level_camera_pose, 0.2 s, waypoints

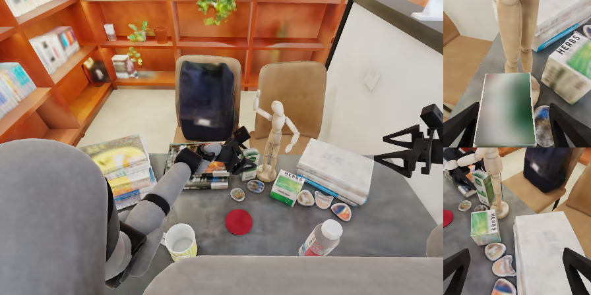R 422 406 390, -67 50 56, 64 0 77, 89. L 101 571 497, 85 47 22, 25 0 -97, 67. Base. Camera 674, 0 72 69, 100 -1 0
R606602347433550556564500577089 L525643374585547522525500403067 B500500500

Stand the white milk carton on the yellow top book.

L525643375585547522525499403061
